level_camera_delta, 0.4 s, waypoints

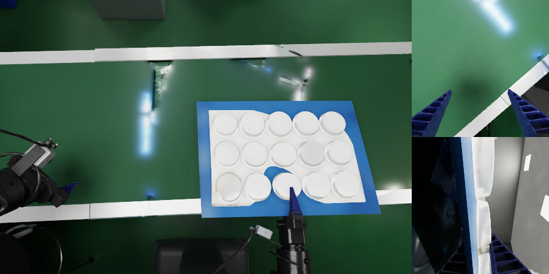R 272 783 -20, -2 16 99, 1 -99 16, 21. L -361 704 31, 23 92 32, 78 2 -62, 94. Camera 877, 3 98 18, 100 -3 0

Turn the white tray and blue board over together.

R506541464507498500479 L500500500500500500501
